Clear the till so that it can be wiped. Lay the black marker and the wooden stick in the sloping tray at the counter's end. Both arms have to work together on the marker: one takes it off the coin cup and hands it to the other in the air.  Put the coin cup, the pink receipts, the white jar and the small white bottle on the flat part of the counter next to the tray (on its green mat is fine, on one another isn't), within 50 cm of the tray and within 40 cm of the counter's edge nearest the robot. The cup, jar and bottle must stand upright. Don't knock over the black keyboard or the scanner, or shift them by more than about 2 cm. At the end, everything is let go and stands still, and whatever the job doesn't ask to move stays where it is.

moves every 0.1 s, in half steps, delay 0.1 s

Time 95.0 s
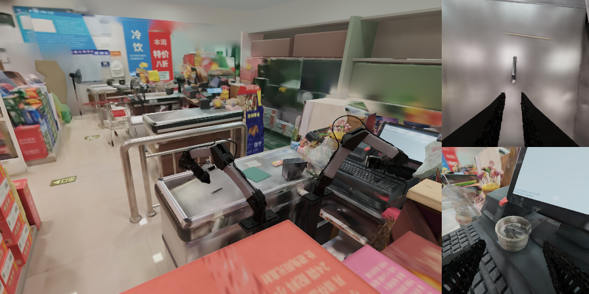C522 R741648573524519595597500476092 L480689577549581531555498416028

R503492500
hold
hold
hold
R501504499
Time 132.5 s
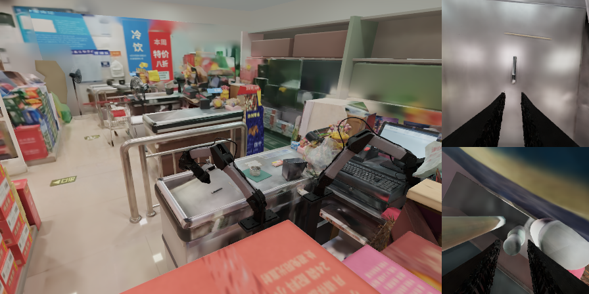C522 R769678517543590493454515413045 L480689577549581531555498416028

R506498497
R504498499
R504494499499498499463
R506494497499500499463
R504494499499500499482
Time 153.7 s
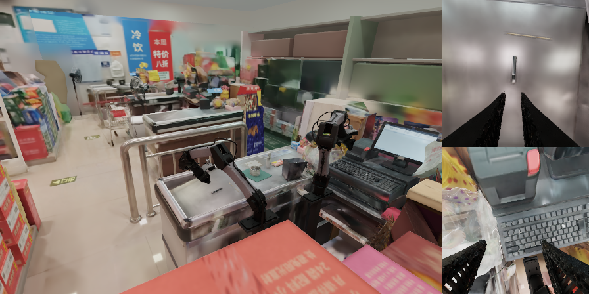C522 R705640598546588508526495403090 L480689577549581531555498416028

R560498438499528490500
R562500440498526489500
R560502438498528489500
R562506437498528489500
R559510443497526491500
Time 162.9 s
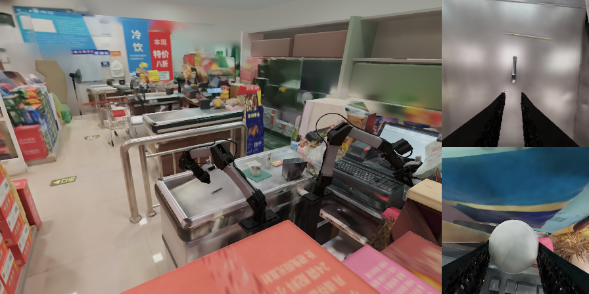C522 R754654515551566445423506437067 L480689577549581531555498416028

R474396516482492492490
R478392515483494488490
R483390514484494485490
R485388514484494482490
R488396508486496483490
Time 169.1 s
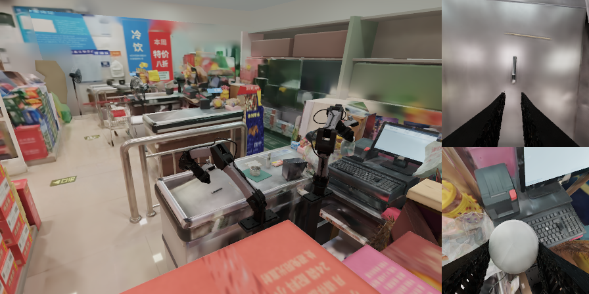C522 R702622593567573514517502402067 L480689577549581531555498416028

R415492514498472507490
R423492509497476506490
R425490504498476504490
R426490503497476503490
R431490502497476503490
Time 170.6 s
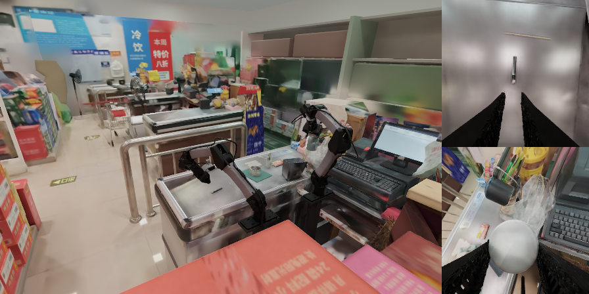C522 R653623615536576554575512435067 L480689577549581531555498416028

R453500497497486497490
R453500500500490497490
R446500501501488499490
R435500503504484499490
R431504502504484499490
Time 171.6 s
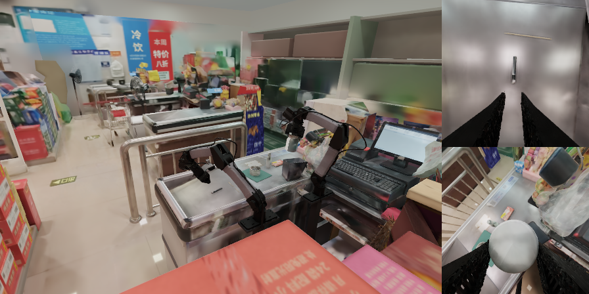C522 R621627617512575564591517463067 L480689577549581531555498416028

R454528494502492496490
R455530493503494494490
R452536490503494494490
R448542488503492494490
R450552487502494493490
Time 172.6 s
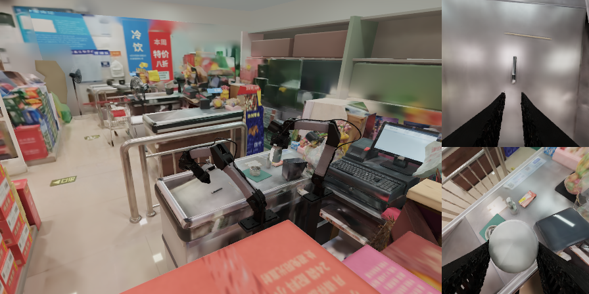C522 R596643613500576565597517481067 L480689577549581531555498416028

R488558487503500489490
R496558487505502487490
R502562487505502487490
R505576482503502483490
R509562486503502483490
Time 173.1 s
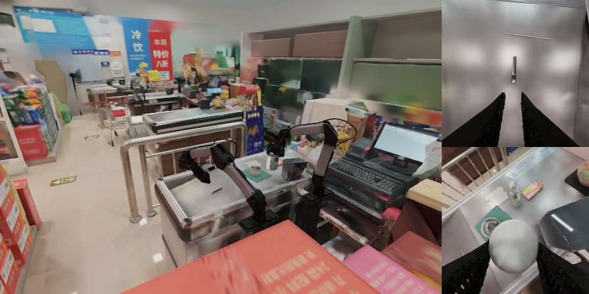C522 R590659609499576565598513485067 L480689577549581531555498416028

R513554488505504485490
R517542492505504487490
R520542492506504486490
R522542491505504485490
R522534491505502485490
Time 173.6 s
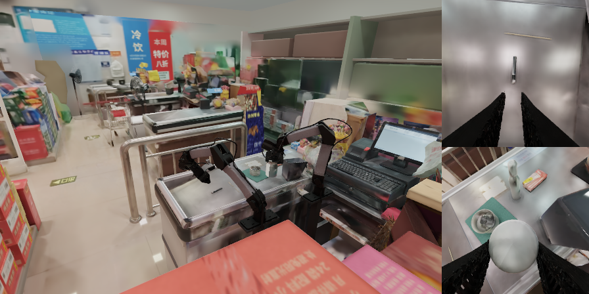C522 R589670607501577564599510486067 L480689577549581531555498416028

R521528494505502485490
R523522495505504485490
R524520497505504485490
R527522497503504486490
R528522498503504486490
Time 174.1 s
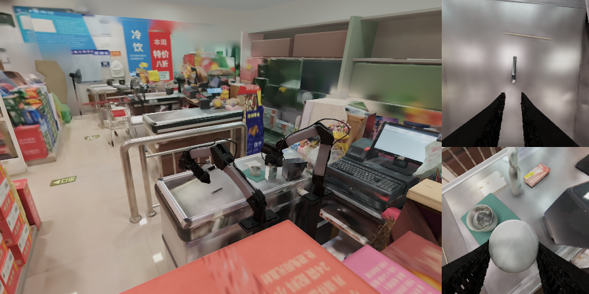C522 R588675606501576564599510487067 L480689577549581531555498416028

R528520498505504485490
R526514498503504483490
R527510497502504485490
R527508497502504485490
R527508497502504485490
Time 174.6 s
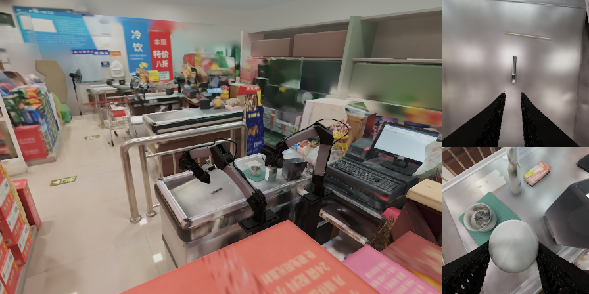C522 R588676606501576565599510487067 L480689577549581531555498416028

R527508497502504485490
R527508497502504485490
R527508497502504485490
R527508497501502486490
R523506495499502487490
R520506495498500489490
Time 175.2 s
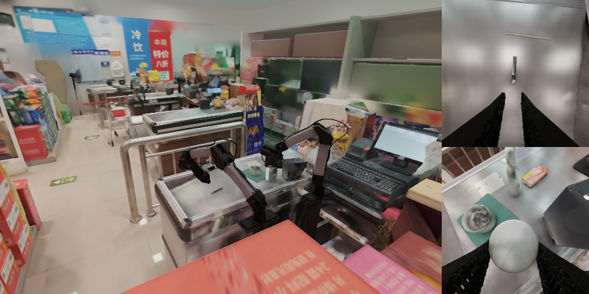C522 R589677606503575566599509486067 L480689577549581531555498416028

R513502496499500493490
R507500496
R506500497
R503500497
hold
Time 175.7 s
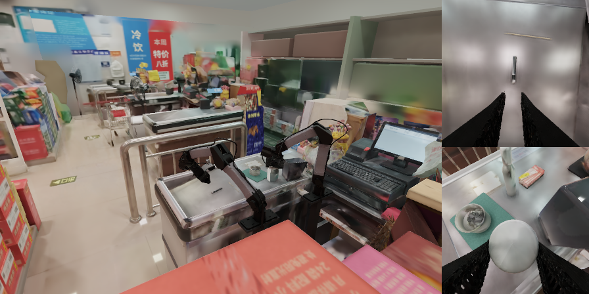C522 R591677606506574566599505485067 L480689577549581531555498416028

hold
R502500496497498500528
R502498496497500500527
R499486493497500500520
R495474491
R490460490
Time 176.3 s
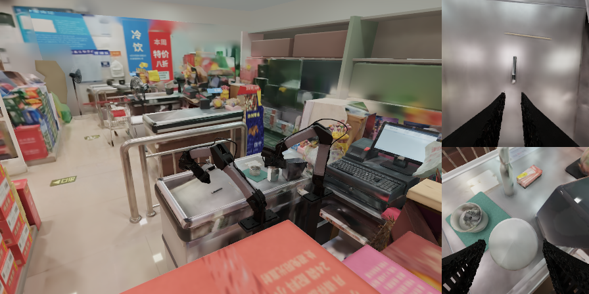C522 R593677605509575566599502485092 L480689577549581531555498416028

R486446491500500508500
R483422491501502510500
R486404491501502510500
R489392491501502510500
R499390490501502507500
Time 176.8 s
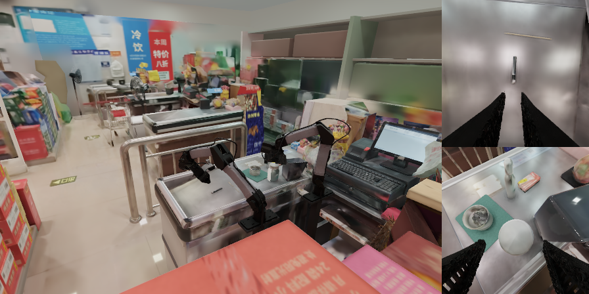C522 R591669603508575566599501486093 L480689577549581531555498416028

R506408489
R507426490
R506454492
R503472494
R499482496498502507500
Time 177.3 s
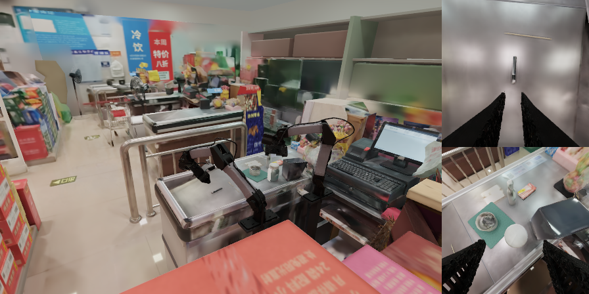C522 R591654602508574566599501486093 L480689577549581531555498416028

R494484497500502508500
R492482500500502511500
R492482500500502511500
R492484500500502511500
R493488498498502507500
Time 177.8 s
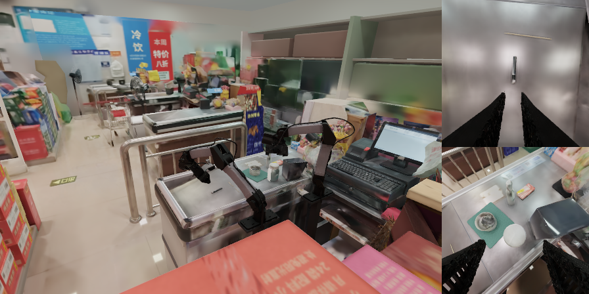C522 R592652602508574566599502486093 L480689577549581531555498416028

R496496498
R497502497
R499508499
R499508499
R499506499
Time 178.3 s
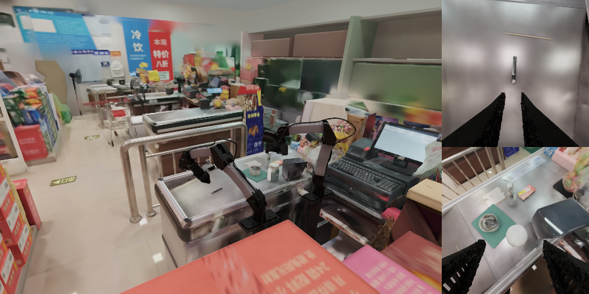C522 R591651602506574567599505485093 L480689577549581531555498416028

R499506499
R500506500
R500504500
R500504500
hold
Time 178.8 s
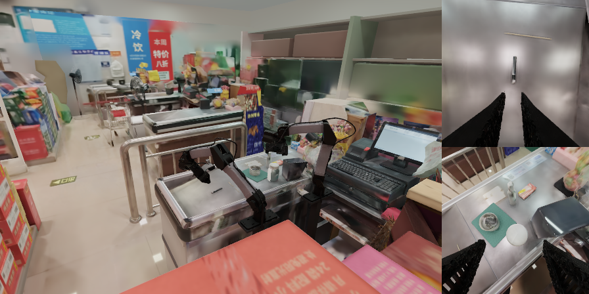C522 R591651602506575566599505485093 L480689577549581531555498416028

hold
hold
hold
hold
hold
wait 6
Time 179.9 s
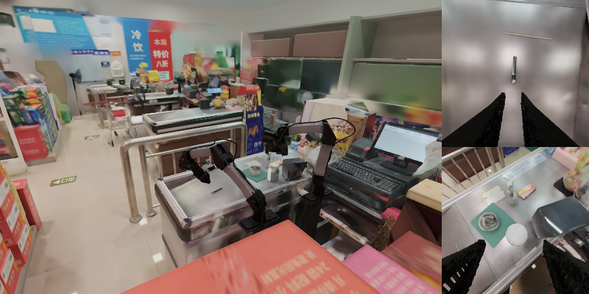C522 R591651602507575566599504485093 L480689577549581531555498416028

hold
hold
hold
hold
hold
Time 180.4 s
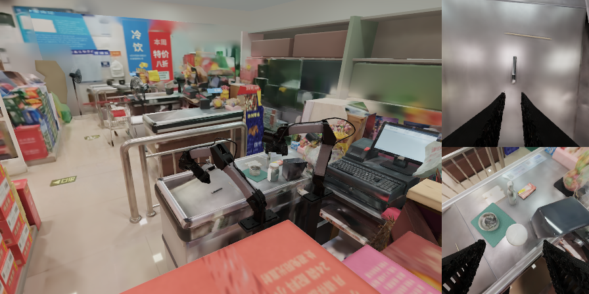C522 R591651602507575566599504485093 L480689577549581531555498416028

done
